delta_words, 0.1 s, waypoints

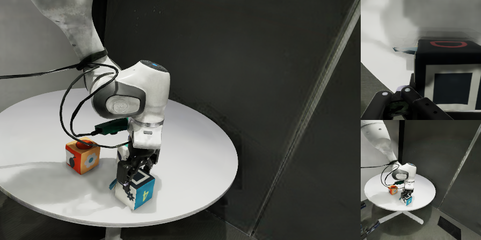R -30 478 555, 0 100 0, 57 0 83, 71. Camera 534, 9 42 90, 98 -20 0

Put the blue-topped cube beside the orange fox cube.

R left 15 up 17 away 8 tipaway 0 close 40
